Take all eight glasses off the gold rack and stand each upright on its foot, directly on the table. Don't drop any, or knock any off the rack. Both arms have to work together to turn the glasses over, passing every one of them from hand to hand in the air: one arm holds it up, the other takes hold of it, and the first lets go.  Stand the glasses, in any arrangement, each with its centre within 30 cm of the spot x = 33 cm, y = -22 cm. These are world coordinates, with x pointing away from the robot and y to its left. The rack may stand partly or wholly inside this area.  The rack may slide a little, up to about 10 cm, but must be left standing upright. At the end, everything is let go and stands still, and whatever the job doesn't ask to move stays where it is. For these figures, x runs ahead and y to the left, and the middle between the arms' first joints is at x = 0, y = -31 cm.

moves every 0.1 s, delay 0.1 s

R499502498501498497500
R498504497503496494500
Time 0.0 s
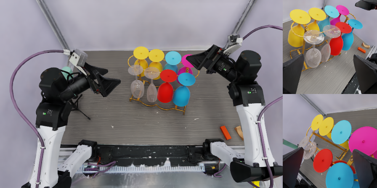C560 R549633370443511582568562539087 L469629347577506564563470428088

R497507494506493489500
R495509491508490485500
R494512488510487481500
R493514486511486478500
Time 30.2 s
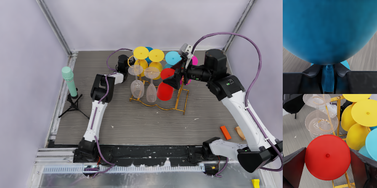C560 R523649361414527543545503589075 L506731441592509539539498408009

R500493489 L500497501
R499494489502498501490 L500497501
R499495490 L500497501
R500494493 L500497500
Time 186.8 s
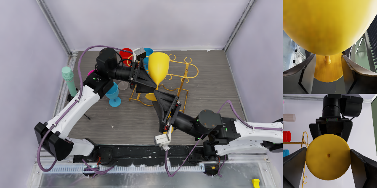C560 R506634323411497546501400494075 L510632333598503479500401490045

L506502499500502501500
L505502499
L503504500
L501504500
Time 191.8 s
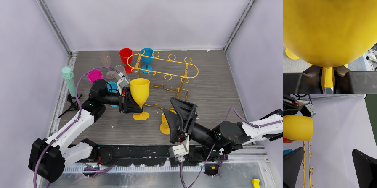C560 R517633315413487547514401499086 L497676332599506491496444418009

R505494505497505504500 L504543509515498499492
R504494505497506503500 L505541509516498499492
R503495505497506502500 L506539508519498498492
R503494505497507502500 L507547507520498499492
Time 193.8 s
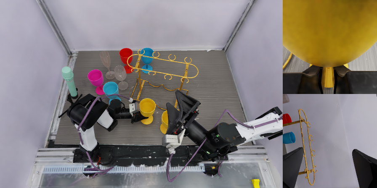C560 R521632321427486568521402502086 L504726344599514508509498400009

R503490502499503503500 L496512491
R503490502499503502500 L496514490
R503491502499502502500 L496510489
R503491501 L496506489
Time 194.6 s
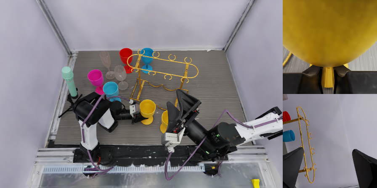C560 R522630322430486570523403503086 L503729344598515509510499400009

R500497500 L497503490
L499501494
L500501497
hold
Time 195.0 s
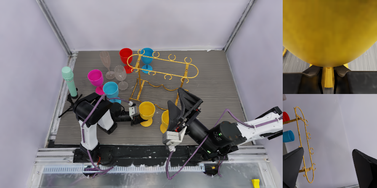C560 R522629322430485570524403503086 L503729342599515509509498400009

hold
hold
hold
hold
L500501500500500500538
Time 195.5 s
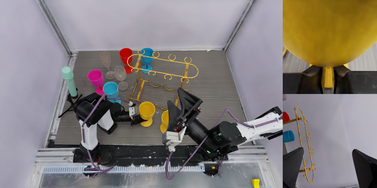C560 R522629322430486570523403503086 L503730342599515508509499400009

L500501500500500500538
L500500500500500500532
hold
hold
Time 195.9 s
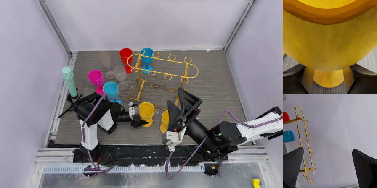C560 R522629322430486570523403503086 L503730342599515509509499400046

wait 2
L498498500
L497497500
L490492499
L484486499
L474481498
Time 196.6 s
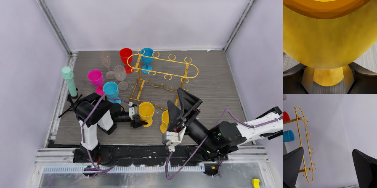C560 R522629322430486570523403503086 L501729341598515508509498400046

L467480499
L462485496499502502500
L461489492497504503500
L462491488496504503500
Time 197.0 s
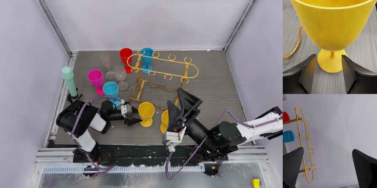C560 R522629322430486570523403503086 L491720343598513513513503401046

L463493484495504502500
L471493482493504501500
L478490482492504501500
L488487484492505501500
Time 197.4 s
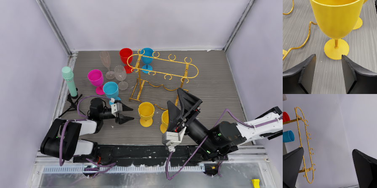C560 R522629322430486570523403503086 L481714342598513514514505401046

L493482488493505500500
L498477495494505500500
L500475499495504501500
L502476499495503501500
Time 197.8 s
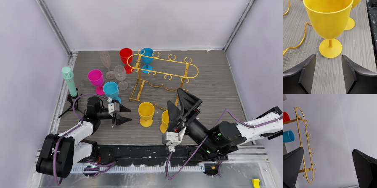C560 R522629322430486570523403503086 L480709340598515511511501401046

L503479498496503501500
L502486497496503501500
L501491498497502500500
L500493499
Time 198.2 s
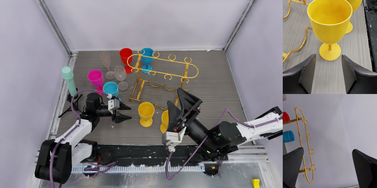C560 R522629322430486570523403503086 L481706340598516510510499401046

L500493500
L500493500
L500493500
L501492501
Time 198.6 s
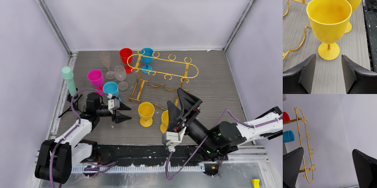C560 R522629322430486570523403503086 L481706340598516509510497401046

L501493501
L500495500
L500498499
hold
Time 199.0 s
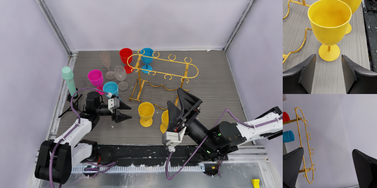C560 R522629322430486570523403503086 L481704340598516508509498400046

hold
hold
hold
hold
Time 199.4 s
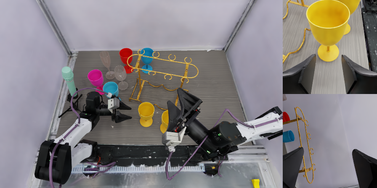C560 R522629322430486570523403503086 L481704340598515508508498400046

hold
hold
hold
hold
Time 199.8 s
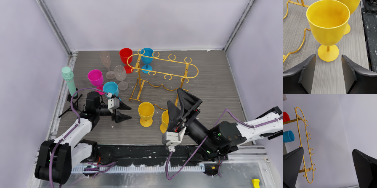C560 R522629322430486570523403503086 L481704340598515508508498400046

hold
hold
hold
hold
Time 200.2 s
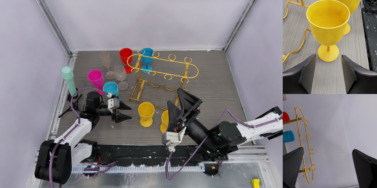C560 R522629322430486570523403503086 L481704340598515508508498400046

hold
hold
hold
hold
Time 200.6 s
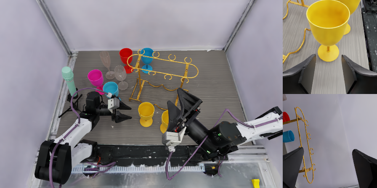C560 R522629322430486570523403503086 L481704340598515508508498400046

done
